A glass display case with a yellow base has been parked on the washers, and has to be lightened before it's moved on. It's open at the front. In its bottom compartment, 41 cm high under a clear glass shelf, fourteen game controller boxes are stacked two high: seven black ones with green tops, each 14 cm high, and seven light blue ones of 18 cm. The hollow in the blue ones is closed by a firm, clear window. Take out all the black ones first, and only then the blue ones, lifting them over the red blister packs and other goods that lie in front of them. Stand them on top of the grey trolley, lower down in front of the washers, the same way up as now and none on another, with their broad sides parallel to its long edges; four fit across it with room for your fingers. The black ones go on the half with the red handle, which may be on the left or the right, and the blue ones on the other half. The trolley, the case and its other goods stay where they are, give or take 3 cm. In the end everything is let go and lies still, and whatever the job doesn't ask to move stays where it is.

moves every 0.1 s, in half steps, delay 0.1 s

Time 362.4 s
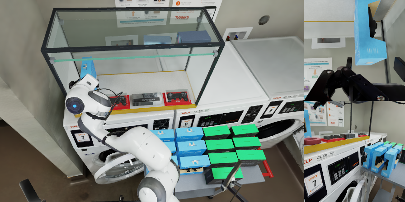C554 R420701423484553583402498483071e517690292

R479496516504498496500
R479496513
R479492507
R480490503
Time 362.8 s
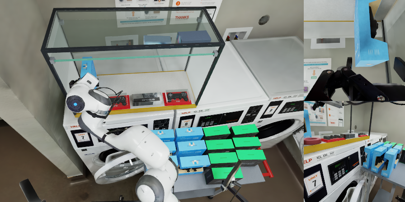C554 R419702425484553583402498482071e516691293

R483488500
R484488499
R484488499
R483490497
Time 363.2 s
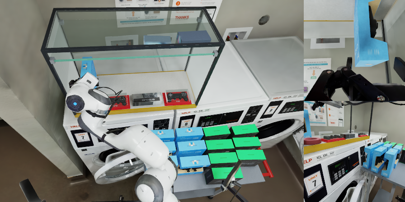C554 R419702426484553583402498482071e515691293

R486490497
R493492499
R497494500
hold
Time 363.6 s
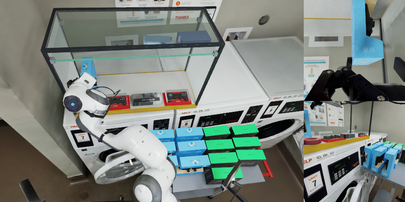C554 R417701425484552584402500481071e514690293

hold
hold
hold
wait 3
R497510506500500503514
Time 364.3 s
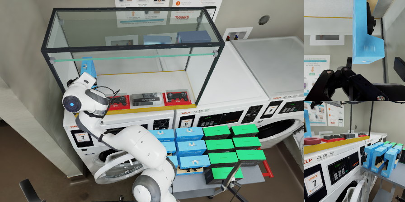C554 R417701425485552584402501482071e513690293

R496520513500500503514
R496524518500500503514
R493524521
R492516520
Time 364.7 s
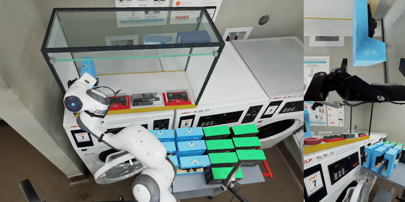C554 R417703427485552584402501481085e513690294

R492510520
R492508520
R490508521
R492510523
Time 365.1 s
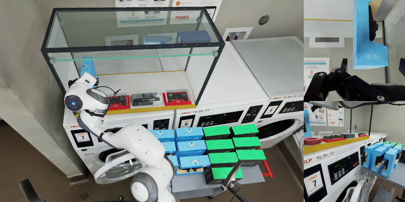C554 R417705429485552584402501482085e512691295

R492510523
R490512524501502504500
R490514527
R488516530
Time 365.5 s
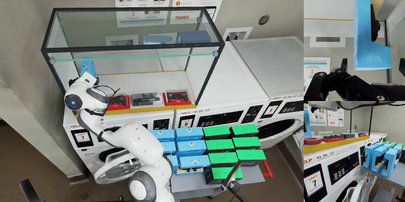C554 R417706431486552584402502483085e510692296

R489518531500502506500
R489516528500502506500
R490516527500504506500
R490516527500504506500
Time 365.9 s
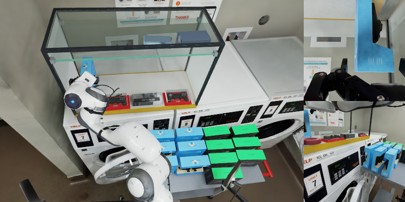C554 R416708434487552585401502484085e508693298

R492516526499504504500
R493516524499504504500
R495516523499504504500
R495512520499504504486
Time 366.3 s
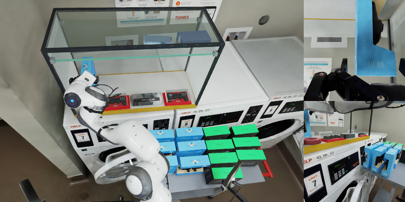C554 R416709437488551585401502485085e507694300

R496510516499504504486
R496508513499504504486
R496508510
R497508509
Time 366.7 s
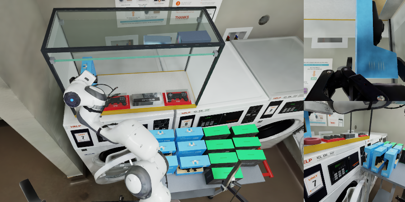C554 R415710438489552585401502486071e506695301

R497508509
R496508507
R496506504
R496502501
